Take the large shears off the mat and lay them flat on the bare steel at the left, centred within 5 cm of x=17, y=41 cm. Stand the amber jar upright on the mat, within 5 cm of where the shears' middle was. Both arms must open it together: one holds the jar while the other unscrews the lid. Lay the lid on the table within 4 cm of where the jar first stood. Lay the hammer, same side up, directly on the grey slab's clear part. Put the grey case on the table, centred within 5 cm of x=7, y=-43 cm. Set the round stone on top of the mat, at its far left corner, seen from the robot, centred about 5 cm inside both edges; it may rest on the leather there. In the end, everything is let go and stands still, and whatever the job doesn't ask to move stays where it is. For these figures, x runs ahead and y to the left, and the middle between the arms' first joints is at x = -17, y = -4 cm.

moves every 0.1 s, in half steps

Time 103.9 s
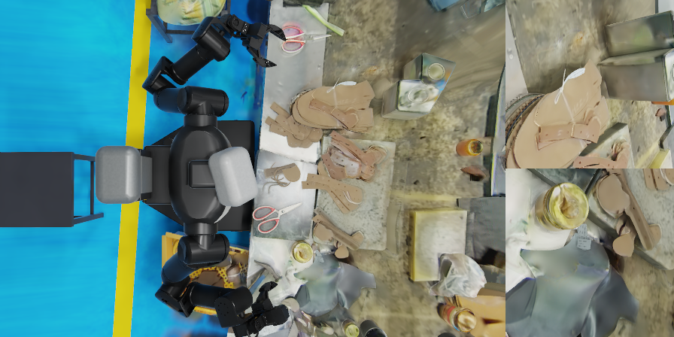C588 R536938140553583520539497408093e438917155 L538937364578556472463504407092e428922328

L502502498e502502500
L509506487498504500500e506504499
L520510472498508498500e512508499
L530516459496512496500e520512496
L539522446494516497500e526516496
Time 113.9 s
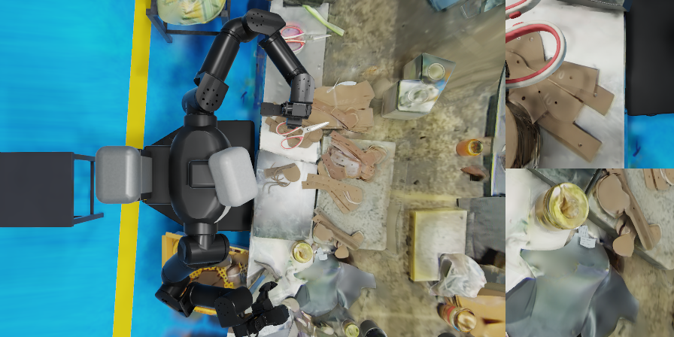C588 R536938140553583520539497408093e438917155 L546968310497600495509506599008e502877373

L494518744508476503492e397444560
L461504733507476507492e400446547
L442492700507478509492e411452532
L440486654507482507492e430462520
L460488590502488504492e457476510
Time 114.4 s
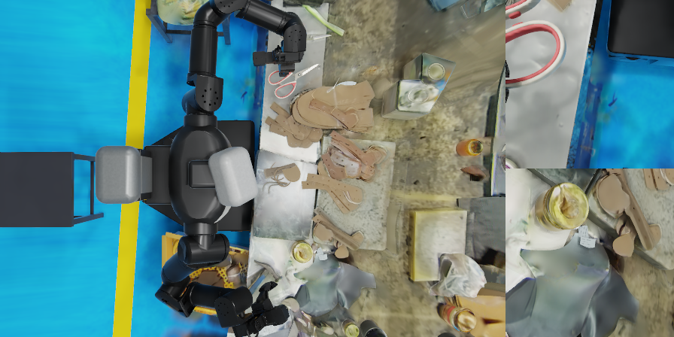C588 R536938140553583520539497408093e438917155 L535968358492600499492501600008e481866383

L481494536500494502492e482492504
L497500508
hold
hold
hold
L502506502e504502500
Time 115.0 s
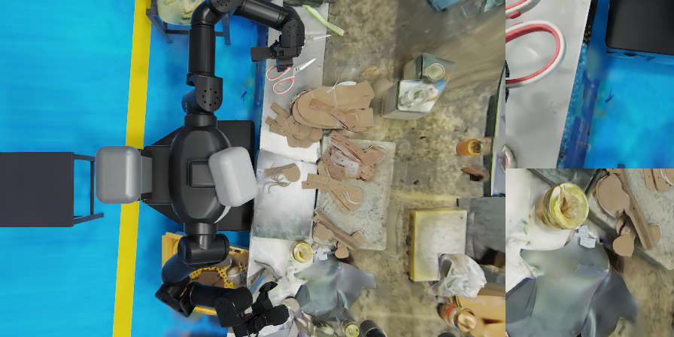C588 R536938140553583520539497408093e438917155 L534968361492600498491501600008e479865383

L509522507498502500492e512508497
L515542515498504498492e520514496
L518556520496504498492e524520494
L514564525494506499492e527524491
L511566529494506501492e529526489
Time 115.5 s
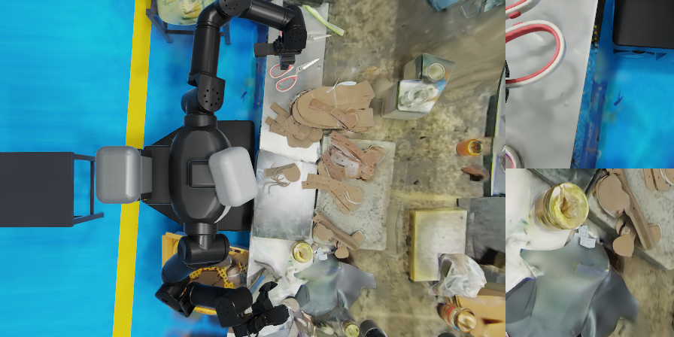C588 R536938140553583520539497408093e438917155 L538980366494600495496505600008e484869382

L505564528496506502492e529526489
L498556524496508504492e525526490
L494544519496506504492e519522490
L495526511e512512495
L498510504e504504498
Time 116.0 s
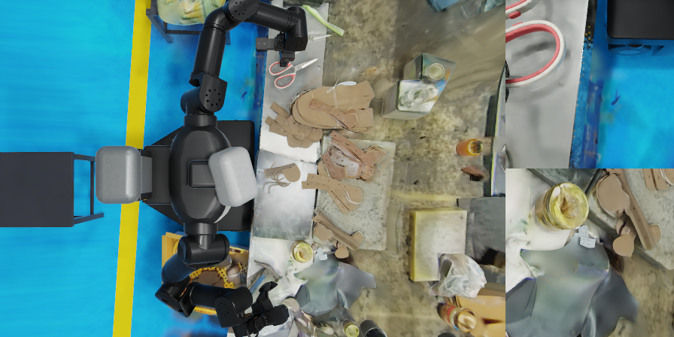C588 R536938140553583520539497408093e438917155 L538991371491599492500508600008e489874380

hold
hold
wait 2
L500506500
L500510500
L500516500
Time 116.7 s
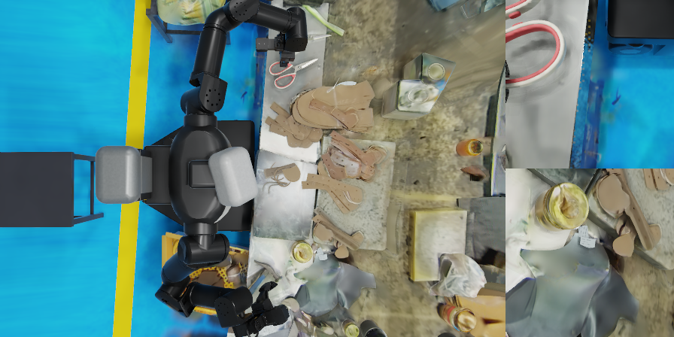C588 R536938140553583520539497408093e438917155 L538992371492599492500508600008e489875379

L498520500
L496520500
L496518500
L498514500
L498510500
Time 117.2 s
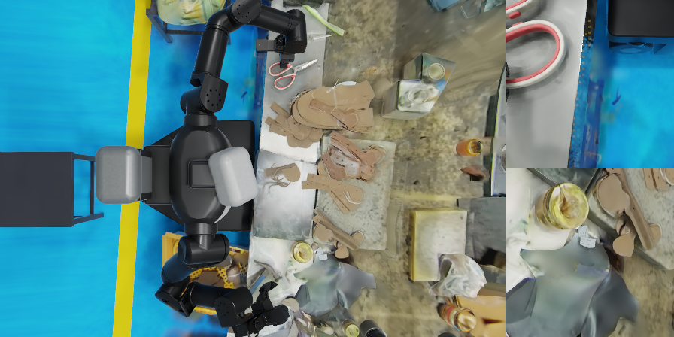C588 R536938140553583520539497408093e438917155 L538996371492599492500508600008e490876379

L498504500
hold
L498500500500502500520
L498500500500502500520
L498500500500500500517
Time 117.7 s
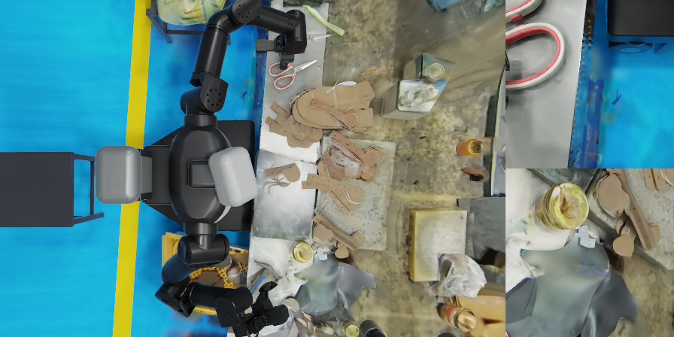C588 R536938140553583520539497408093e438917155 L538996371492599492501508600023e491877379

L498500500500500500507
hold
hold
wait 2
L500494500
L500490500
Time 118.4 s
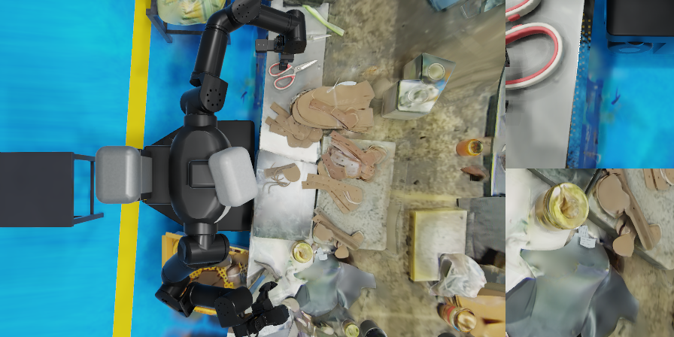C588 R536938140553583520539497408093e438917155 L538996371491599492501508600027e490876379

L502480500500500500523
L504472500498500500523
L506468499498500500540
L506468499500500498540
L506474499500500498538
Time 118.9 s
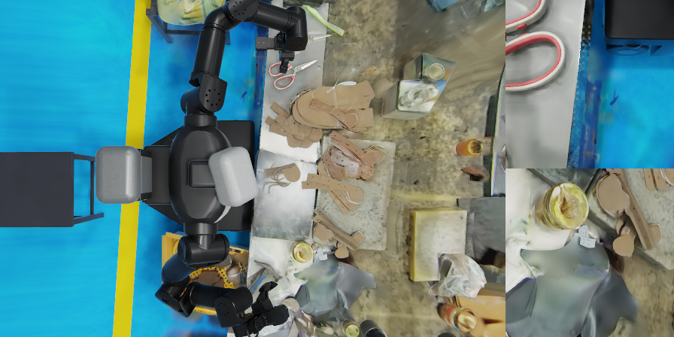C588 R536938140553583520539497408093e438917155 L537990371491599492501508600074e489874380

L504480500500500500523
L506490499500500500511
L506496499
L504498500
L504498500
L504498500
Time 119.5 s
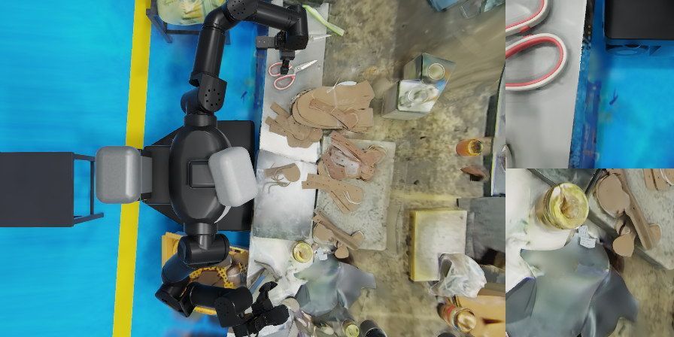C588 R536938140553583520539497408093e439917155 L538988371491599492501508600092e488873380

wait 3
R504502504500498500500e504500498
R515506515500492500500e512502495
R533512531498484500500e525504490
R548516546498476502500e539506484
R558520561496468502500e550506479
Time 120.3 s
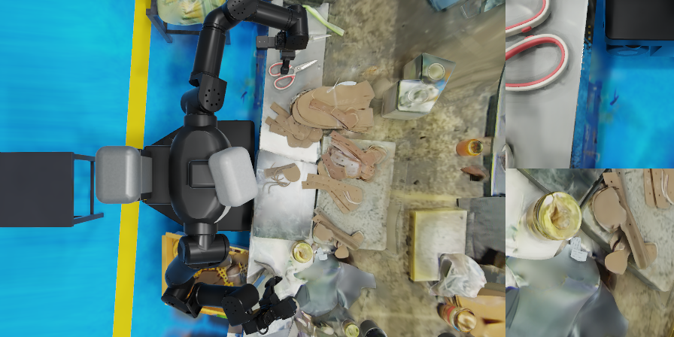C588 R544941147549584525551496414093e444917153 L538988371491599492501508600092e488873380

R563526571494462503500e556504479
R563530579490456505500e564502476
R560534583488454505500e570496474
R554536585484452505500e570492474
R543542580481450508500e570486474
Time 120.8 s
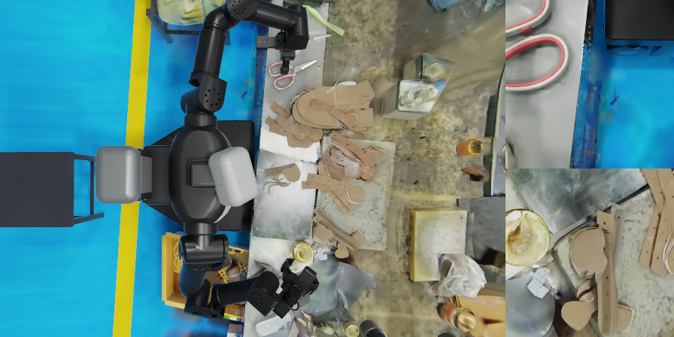C588 R558949167533589532581491442093e460917146 L538988371491599492501508600092e488873380

R535546571479450508500e570482474
R523552556477452510500e564478474
R512556539473454511500e560474474
R504556524471456511500e554470475
R495556509473462513500e548468478
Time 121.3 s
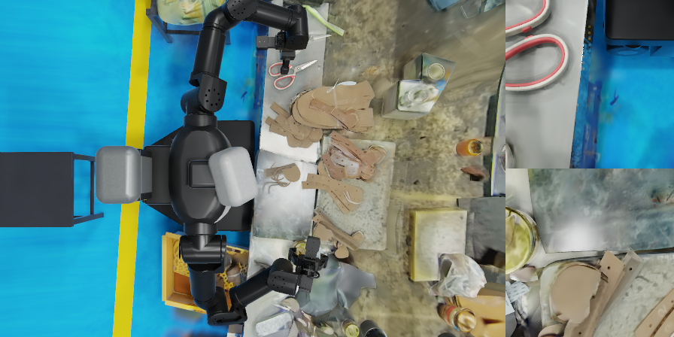C588 R562963178513597520598491483093e475910140 L538988371491599492501508600092e488873380

R491552493473466513500e540470478
R488548481475470510500e532470481
R488542477479476510500e527474484
R486534475481482510500e521478488
R490522477485486507500e515484491
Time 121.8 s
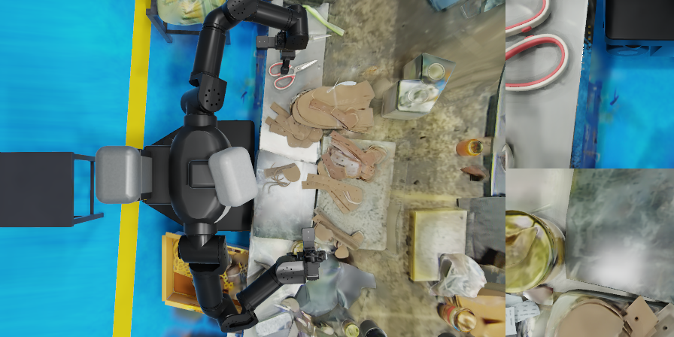C588 R559974174501600502600499507093e482904136 L538988371491599492501508600092e488873380

R495512484492492505500e507490493
R499504492e502494496
hold
hold
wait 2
R500508500
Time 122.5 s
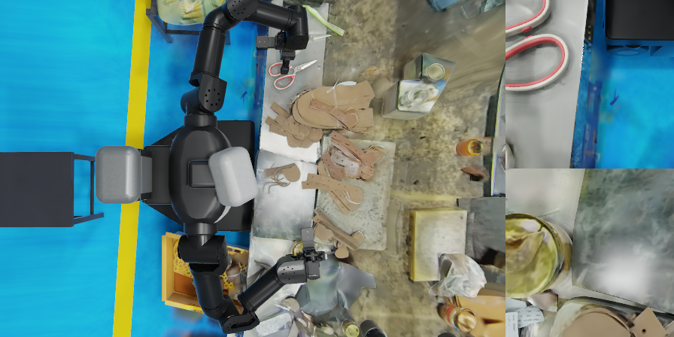C588 R558975173500600500600500509093e483903135 L538988371491599492501508600092e488873380

R500516500
R498524500
R496530500e502494496
R494520501e503490494
R498516496
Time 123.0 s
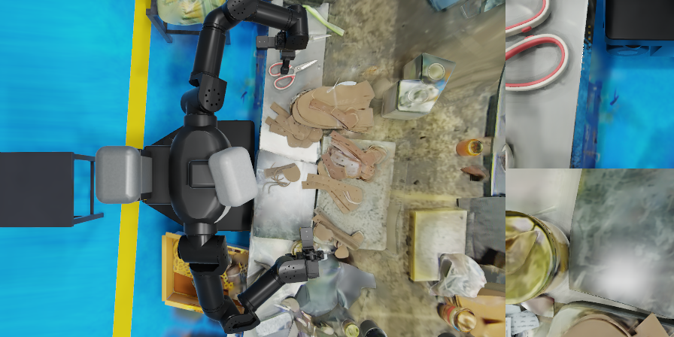C588 R558980172500600500600500509093e484903135 L538988371491599492501508600092e488873380

R502524500
R498530502
R496528502
R496522500
R496516500
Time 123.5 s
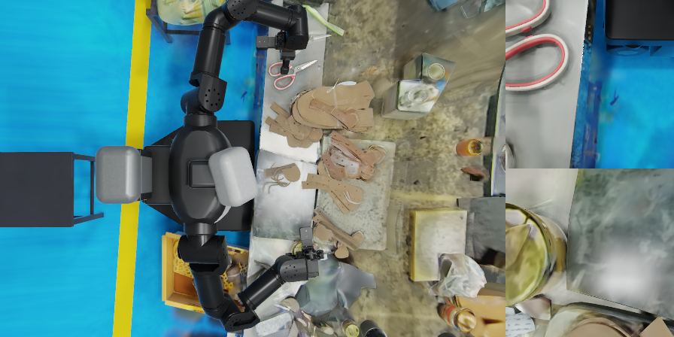C588 R559985172500600500600500509093e484904136 L538988371491599492501508600092e488873380

R496508502e504494496
R496504502e504492496
R500498500500500498460
R502498502500500498460
R498500500500500500460
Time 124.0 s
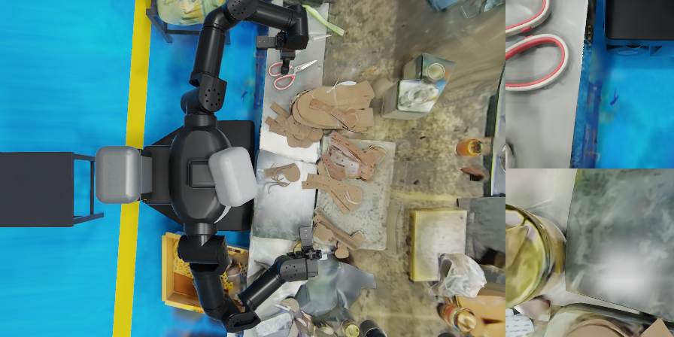C588 R558986172500600500600500509082e484903136 L538988371491599492501508600092e488873380

R498502500500500500460
R498502500500500500460
R498502500500500500460
R498494500
R498488500
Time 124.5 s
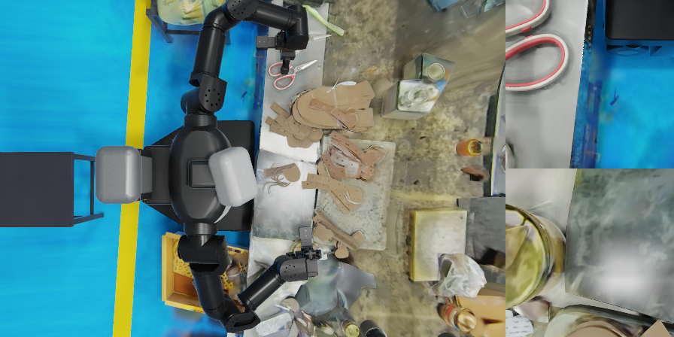C588 R558986172500600500600500509082e484903135 L538988371491599492501508600092e488873380

R502476500
R506468499
R510474499
R510472499
R508468499
